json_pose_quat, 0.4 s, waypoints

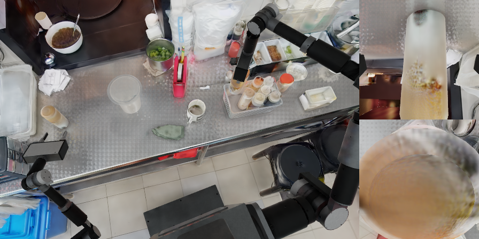R 611 -401 287, 1 -10 -100, 75 -66 7, 64. L 717 455 84, 80 -21 -56, 26 97 0, 82. Base. Camera 199 28 1157, 33 -12 -93, -35 -94 0
{"right": {"position": [0.611, -0.401, 0.287], "rotation": [0.047, 0.911, 0.410, -0.017], "gripper": 0.064}, "left": {"position": [0.717, 0.455, 0.084], "rotation": [0.467, 0.113, 0.875, -0.062], "gripper": 0.082}, "base": [0.000, 0.000, 0.000]}

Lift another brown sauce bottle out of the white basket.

{"right": {"position": [0.627, -0.268, 0.319], "rotation": [0.029, 0.906, 0.419, 0.049], "gripper": 0.024}, "left": {"position": [0.717, 0.454, 0.084]}, "base": [0.000, 0.000, -0.001]}
